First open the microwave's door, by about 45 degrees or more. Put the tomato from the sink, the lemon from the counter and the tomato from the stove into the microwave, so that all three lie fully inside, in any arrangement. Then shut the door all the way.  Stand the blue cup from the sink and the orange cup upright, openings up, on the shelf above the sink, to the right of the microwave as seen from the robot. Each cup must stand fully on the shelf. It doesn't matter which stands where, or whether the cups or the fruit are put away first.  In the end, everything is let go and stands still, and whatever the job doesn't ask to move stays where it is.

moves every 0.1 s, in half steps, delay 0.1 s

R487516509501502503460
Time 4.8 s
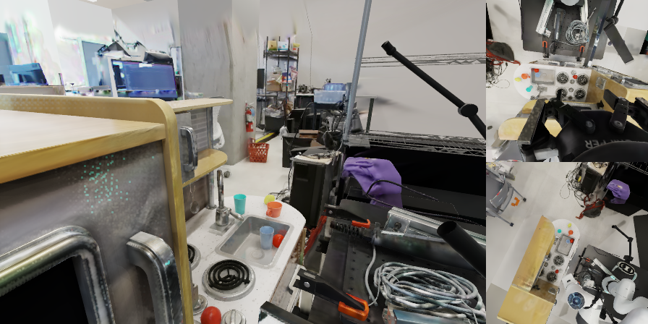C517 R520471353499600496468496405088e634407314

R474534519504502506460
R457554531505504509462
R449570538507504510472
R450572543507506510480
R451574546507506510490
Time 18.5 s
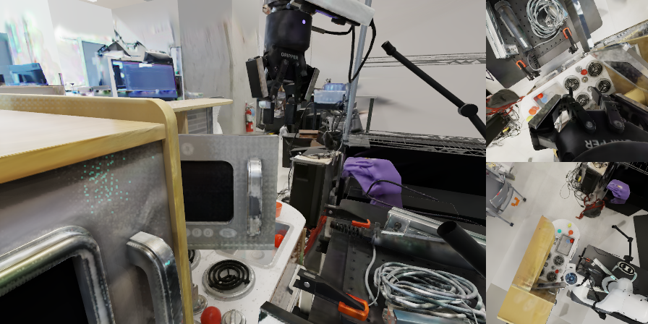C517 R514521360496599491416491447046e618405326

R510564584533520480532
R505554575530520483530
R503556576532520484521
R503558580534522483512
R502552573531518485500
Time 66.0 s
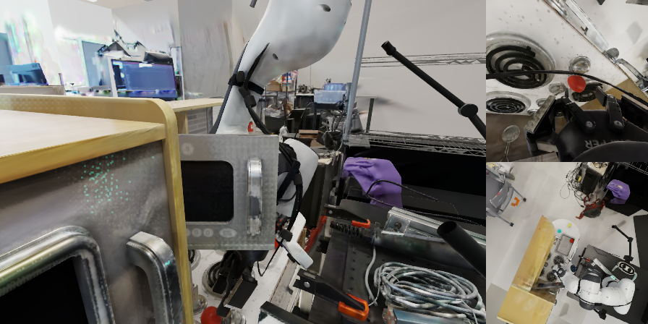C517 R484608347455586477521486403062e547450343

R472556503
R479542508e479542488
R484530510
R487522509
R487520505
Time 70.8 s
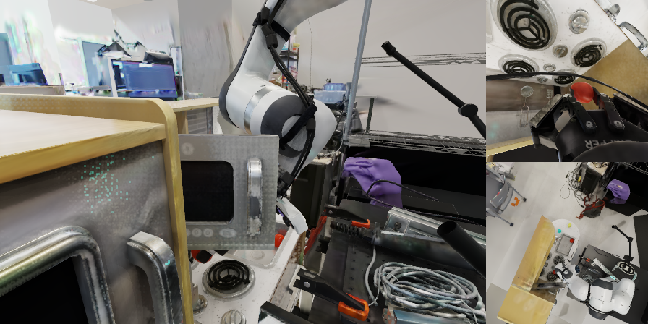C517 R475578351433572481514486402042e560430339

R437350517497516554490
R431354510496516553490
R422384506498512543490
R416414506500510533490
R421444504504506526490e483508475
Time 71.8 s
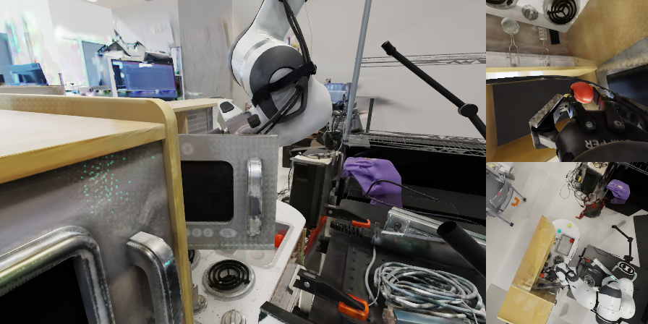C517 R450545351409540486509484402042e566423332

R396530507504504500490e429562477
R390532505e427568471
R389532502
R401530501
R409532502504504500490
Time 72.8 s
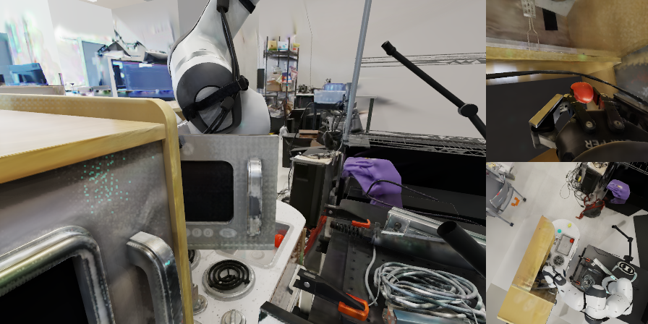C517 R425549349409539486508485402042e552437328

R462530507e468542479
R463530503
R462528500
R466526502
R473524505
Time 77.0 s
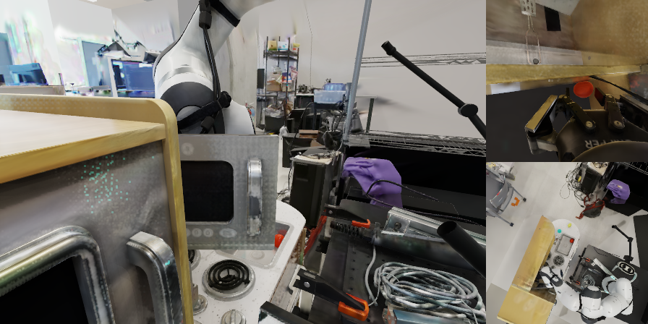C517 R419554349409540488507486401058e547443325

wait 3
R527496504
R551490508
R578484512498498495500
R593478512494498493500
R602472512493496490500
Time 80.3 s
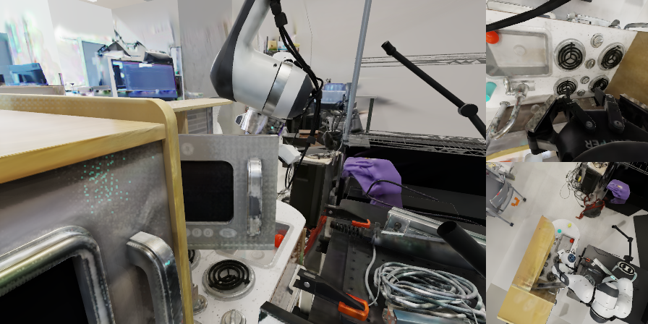C517 R490572385465593490469478408058e562427335

R524544568509514476500
R525546571512514475500
R528550574514512474500
R533552581518512471500
R524546568515510476500
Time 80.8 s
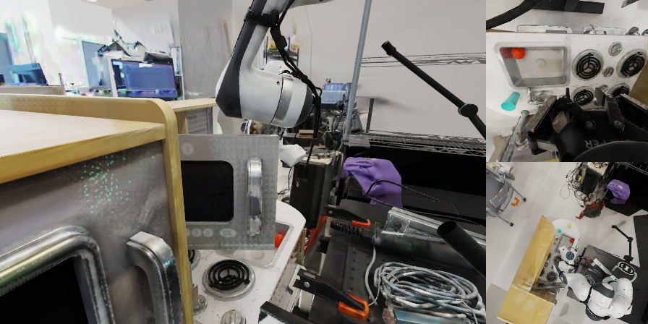C517 R499579395479598497460488409058e557432334

R525548571518510475500
R530550575521508474500
R534554584524508471500e446574484
R524544573522506475500e453566487
R525546575525504474500
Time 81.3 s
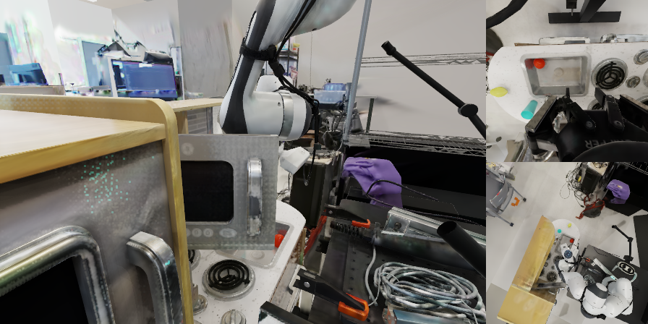C517 R507587405493600505456502410058e550440332

R529548577530502474500
R534552584532502473500
R520542566525502479500
R519548568525500479500
R518552572528500478500
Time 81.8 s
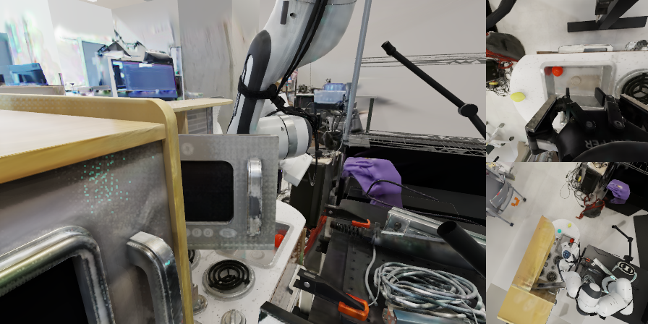C517 R516595414506598517456518412058e544450331

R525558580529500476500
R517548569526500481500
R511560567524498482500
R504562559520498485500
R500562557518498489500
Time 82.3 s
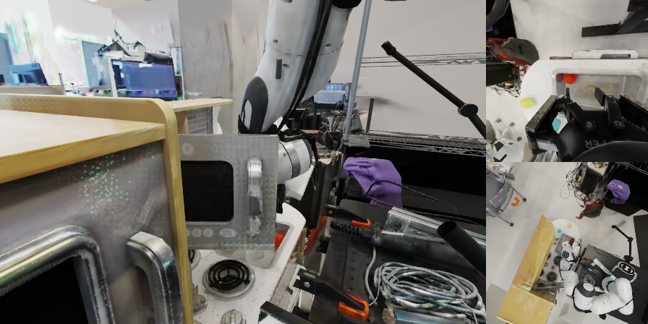C517 R523605422517595526459531414058e538463329

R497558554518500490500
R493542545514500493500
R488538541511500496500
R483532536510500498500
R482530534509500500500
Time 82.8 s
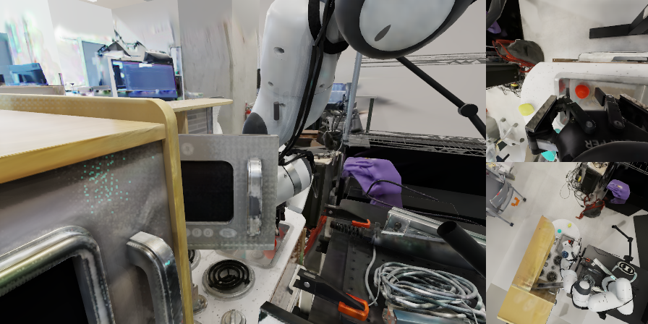C517 R526614427522592531462537416058e536474329

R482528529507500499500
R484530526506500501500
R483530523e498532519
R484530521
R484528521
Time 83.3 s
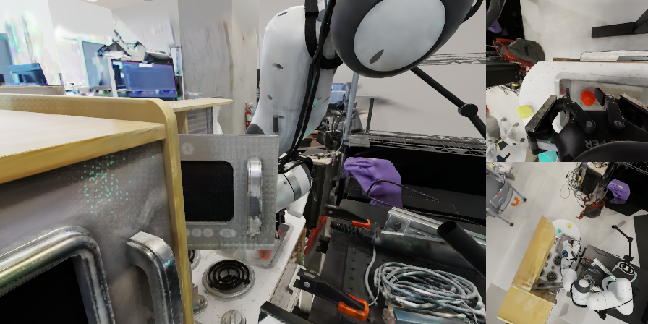C517 R527618429522592532462539416058e536478331

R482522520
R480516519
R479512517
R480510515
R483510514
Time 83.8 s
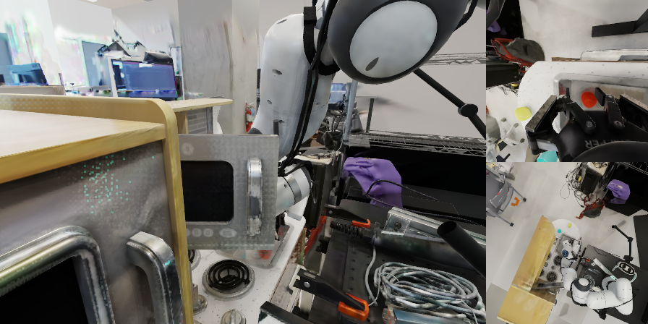C517 R527620429522592532462539416058e536480332

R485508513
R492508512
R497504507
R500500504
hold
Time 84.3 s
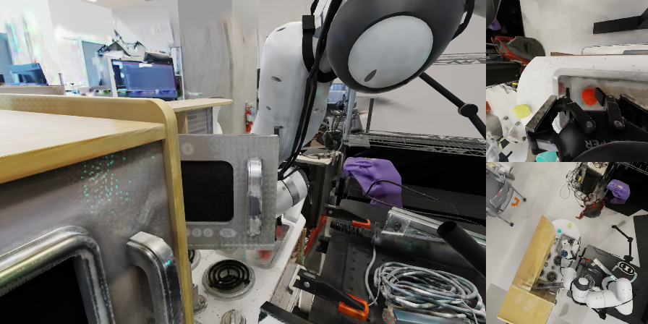C517 R524621431522591534462540417058e536482333

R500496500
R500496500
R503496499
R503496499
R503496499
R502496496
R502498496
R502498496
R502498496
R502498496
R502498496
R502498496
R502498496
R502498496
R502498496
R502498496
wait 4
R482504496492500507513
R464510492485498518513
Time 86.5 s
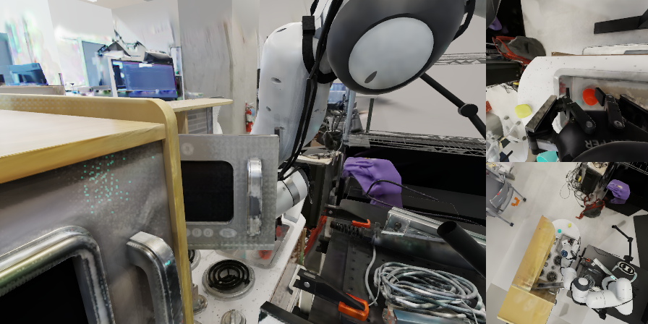C517 R524621431522591535462541417059e536481335

R446518488478498525511
R433522493472498531500
R443538509479498528500
R458556520487498523500
R476566524495500515500
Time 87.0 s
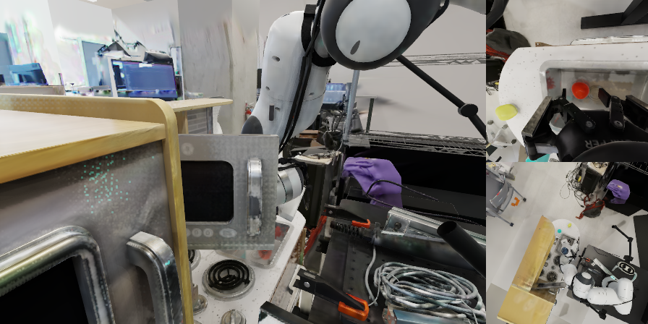C517 R517624429511597522459524412071e538478344

R486574520500500509500
R490562517502498505500
R490550513505498504500
R490538513504498506500
R490528513504500506500
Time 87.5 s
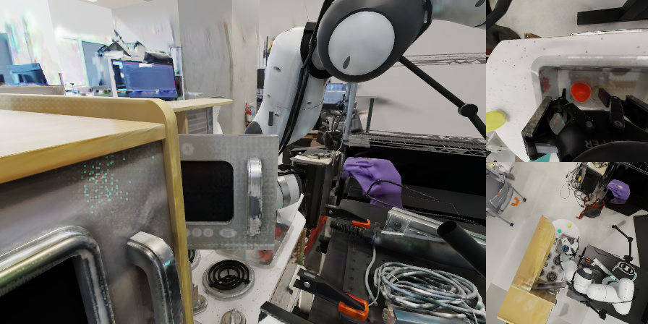C517 R517630430509598520459522412071e540482349

R492524514504500506500
R494522513504500506500
R497522512
R499518506
R498510504500500500460
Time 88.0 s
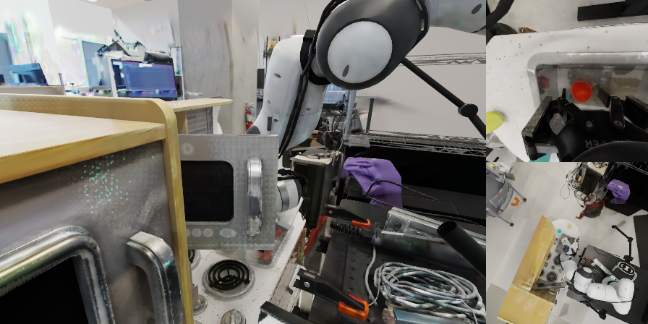C517 R516633431507597521458522412071e540484350

R497502501500500500460
R496496498500500500460
R499494497500500500460
R501494498500500500460
R503496497499500497460
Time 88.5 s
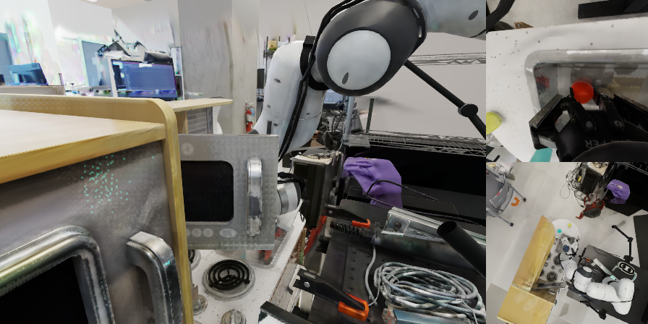C517 R515634432506597522458523412043e540486351

R504496495499500497460
R504496495499500497460
R504496495
R504496495
R504496495
R505496498
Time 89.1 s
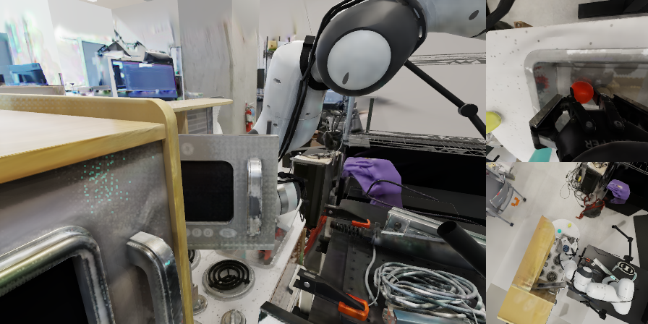C517 R515634432506597522458523412042e540486350

R503478493
R502462490
R498430486
R496404480
R497384479
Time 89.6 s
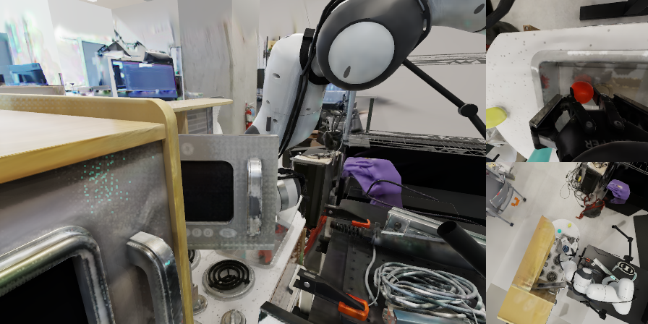C517 R515628432507597523459524412042e540481348

R499376478e513380477
R503384479e517386481
R506396481
R509428484
R508458486
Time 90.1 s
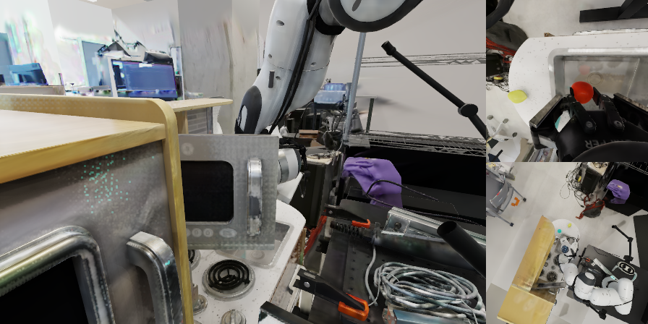C517 R514610431507597523459523412042e540467344

R506482487
R503494493
R500496496
R496496498
R495494502
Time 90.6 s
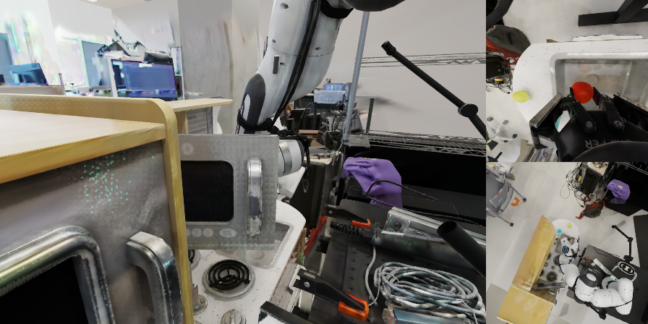C517 R515607429508597522458523412042e541462343

R495494502
R496496500
hold
hold
hold
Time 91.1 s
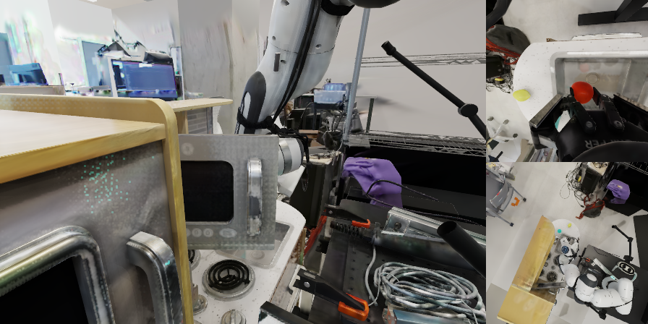C517 R515606429507597522458523412042e542461343

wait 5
R500500504
R497480488494498508490
R492458470487498514490
R488420440474496523490
R487386417466494531490
R481364397460490539490
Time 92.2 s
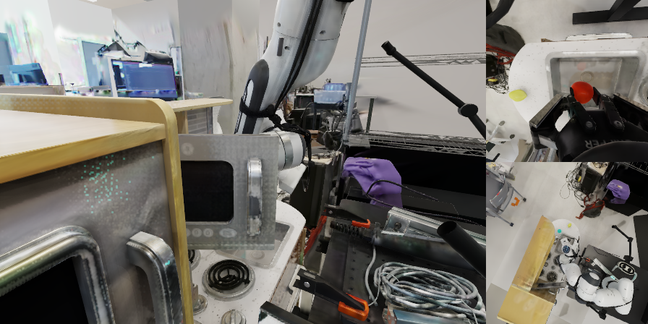C517 R513603425502599516457515411042e546455346

R479354383458488544490
R490388407467490533490
R484396405473488534490
R477404397476488538490
R459410387479486545490
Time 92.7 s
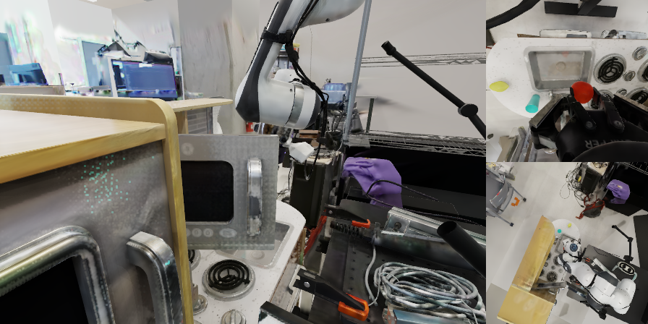C517 R508581410478598497461489409042e563432350

R449406385483484552490
R447416399491484549490
R447428414496484547490
R451446429500488539490
R447456434502488538490
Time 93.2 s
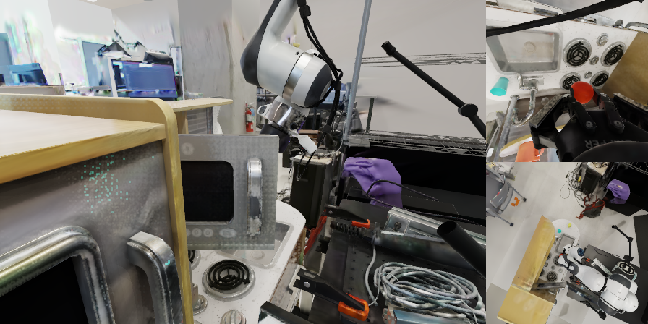C517 R497565393452587488475473407042e575421347

R441462436506490540490
R443468446507490538490
R441466447509492539490
R436464447510492540490
R440466453511494538490
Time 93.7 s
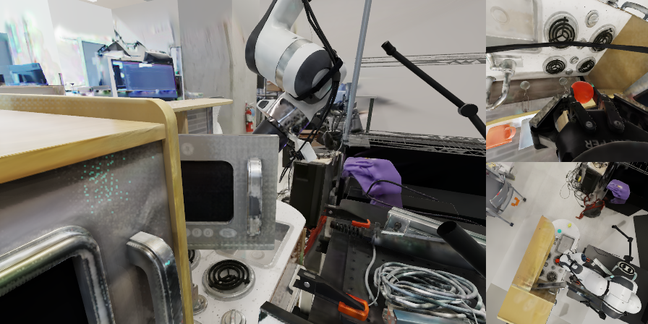C517 R487558381434574487487472405042e578419345

R437464449513494539490
R434460448514494542490
R438464452514496537490
R433466454513498534490
R427468458514498533490
